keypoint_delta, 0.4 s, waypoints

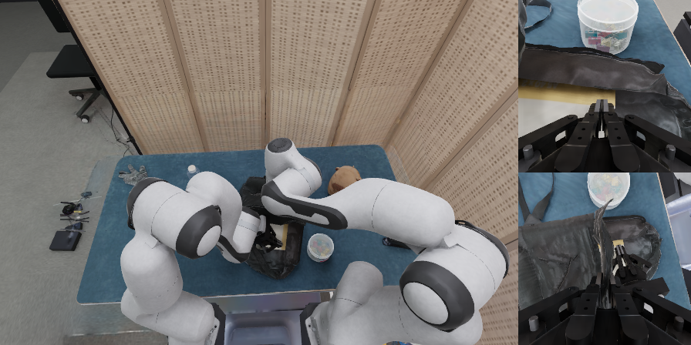R 63 900 460, 5 100 -8, -30 -6 -95, 7. L 61 1107 402, 70 71 -8, -5 -5 -100, 1. Camera 1145, -1 82 57, 100 2 0

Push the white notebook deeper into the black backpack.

R500500500498499494502500507 L496485476498500497498500488
